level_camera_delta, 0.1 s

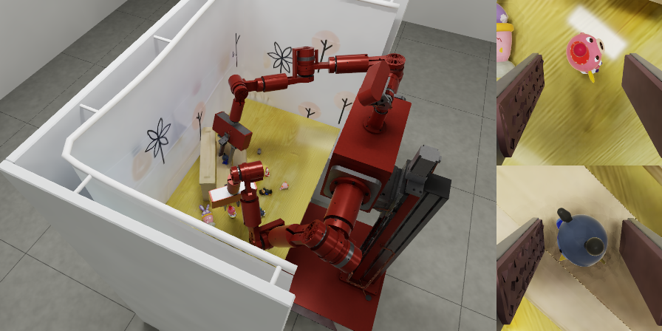R -90 1158 902, -22 95 -22, -73 -1 69, 43. L -61 1192 691, -7 98 20, 94 0 33, 45. Camera 1302, 0 80 59, 100 0 0

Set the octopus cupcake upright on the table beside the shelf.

R500503499500500499491 L502501500500500500501
